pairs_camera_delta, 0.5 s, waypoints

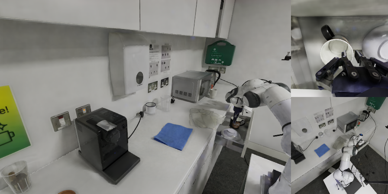R 861 237 1358, 0 93 36, -64 28 -72, 31. Camera 590, 0 -93 -36

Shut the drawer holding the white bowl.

position x=+9 y=-72 z=-37 rotation rx=+0.2 ry=+0.0 rz=+0.4 grip=-1
